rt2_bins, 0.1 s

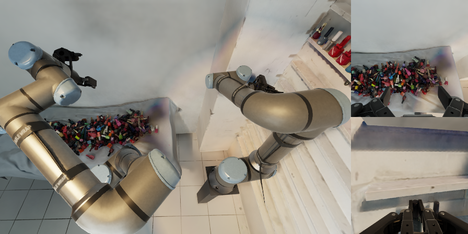R 371 -664 502, -18 -98 -5, -98 18 0, 14. L 370 366 628, 49 2 -87, -2 -100 -3, 87. Camera -188 -29 1145, 57 -4 -82, -6 -100 0

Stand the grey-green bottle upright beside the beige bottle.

0 128 128 128 128 128 128 255 128 128 128 128 128 128 0
